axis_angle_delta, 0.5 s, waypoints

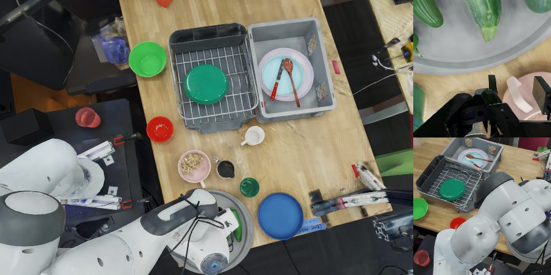R 427 -170 104, -1 36 -93, -89 42 17, 42. Camera 442 -86 1114, 3 15 -99, 98 -18 0

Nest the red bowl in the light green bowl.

position: -8.7 18.6 4.3; rotation: -0.11 0.40 -0.91 40.3; gripper: 4.2
